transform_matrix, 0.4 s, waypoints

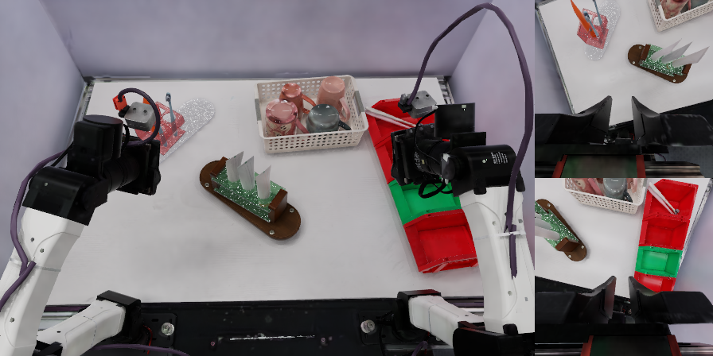R 252 -272 270, 63 17 -76, 26 -97 0, 24. L 249 237 270, 71 -18 -69, -25 -97 -1, 42. Camera -173 2 946, 52 -1 -86, -1 -100 0
right matrix: 0.734 0.261 0.627 0.252 0.201 -0.965 0.166 -0.272 0.649 0.004 -0.761 0.270; gripper: 0.024
left matrix: 0.661 -0.251 0.707 0.249 -0.179 -0.968 -0.175 0.237 0.728 -0.011 -0.685 0.270; gripper: 0.042

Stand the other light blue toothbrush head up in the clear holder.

right matrix: 0.735 0.261 0.626 0.252 0.201 -0.965 0.166 -0.272 0.648 0.003 -0.762 0.270; gripper: 0.023
left matrix: 0.656 -0.256 0.710 0.248 -0.173 -0.967 -0.188 0.234 0.734 0.000 -0.679 0.270
